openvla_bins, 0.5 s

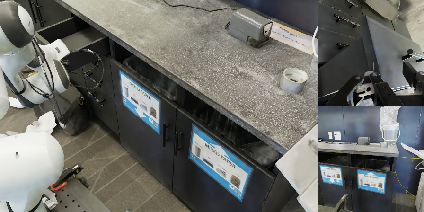R -436 -185 1367, -12 -8 99, -98 -15 -13, 42. Camera 752, 0 -71 -70

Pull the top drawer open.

109 142 113 125 121 119 121
